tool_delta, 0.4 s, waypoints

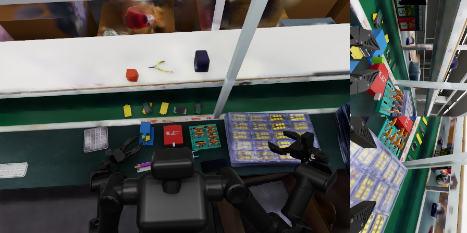R 515 1009 401, -43 59 68, 86 3 52, 108. L -245 1157 436, 71 9 70, 70 1 -72, 45. Camera 1274, -1 89 46, 100 2 0

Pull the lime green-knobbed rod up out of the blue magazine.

L500500510500500499488
